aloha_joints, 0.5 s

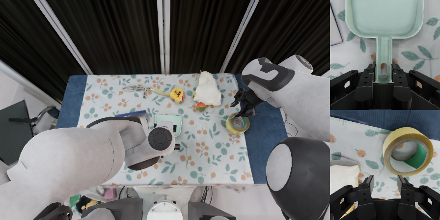R joints -10 20 -5 -121 25 126 -1, 521 -330 99, -11 36 -93, -97 -23 3, 42. L joints -25 11 -9 -154 29 169 -105, 342 -9 38, 13 -1 -99, -4 -100 1, 23. Camera 173 -44 871, 39 5 -92, 6 -100 -3
[-0.432, 0.191, -0.155, -2.680, 0.515, 2.957, -1.833, 0.28, -0.180, 0.355, -0.087, -2.106, 0.436, 2.199, -0.014, 0.49]

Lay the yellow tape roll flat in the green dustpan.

[-0.436, 0.193, -0.149, -2.679, 0.521, 2.953, -1.838, 0.00, -0.201, 0.359, -0.096, -2.098, 0.443, 2.201, -0.053, 0.50]
